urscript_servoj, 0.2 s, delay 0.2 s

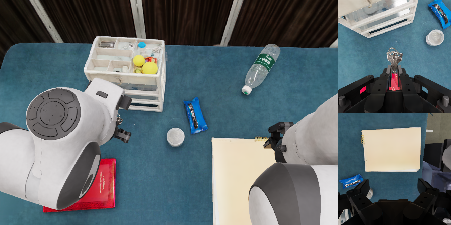R joints 1 -41 0 -153 0 112 46, 329 -243 321, -1 1 -100, -100 1 1, 85. L joints -3 -16 -15 -152 0 149 -39, 443 119 232, 24 0 -97, -39 -92 -9, 10. Camera 246 -31 858, 36 0 -93, -1 -100 -1
servoj([0.0197, -0.7098, -0.0019, -2.6680, 0.0073, 1.9488, 0.8047]) # right
rq_move(0) # right
servoj([-0.0539, -0.2851, -0.2604, -2.6523, 0.0015, 2.6074, -0.6846]) # left
rq_move(225) # left

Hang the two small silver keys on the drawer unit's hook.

servoj([0.0234, -0.1581, -0.3148, -2.5205, 0.0021, 2.6243, -0.9966]) # left
rq_move(255) # left
